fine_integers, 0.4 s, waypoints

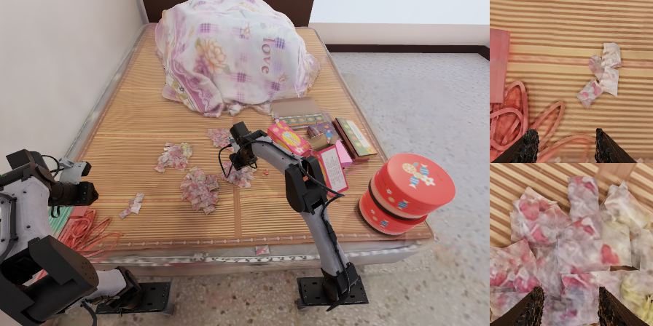R 483 -23 47, 31 19 -93, 47 -88 -2, 39. L 259 458 182, 42 1 -91, 3 -100 0, 39. Camera -102 -9 801, 62 -4 -78, -3 -100 2
48340,-2314,4705,-28942,-7180,-5425,3946,25888,45793,18224,-30663,-502,-6705,3915

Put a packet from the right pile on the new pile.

47927,-2700,2905,-29173,-7248,-4972,3891,25810,45738,18197,-30636,-491,-6685,3908
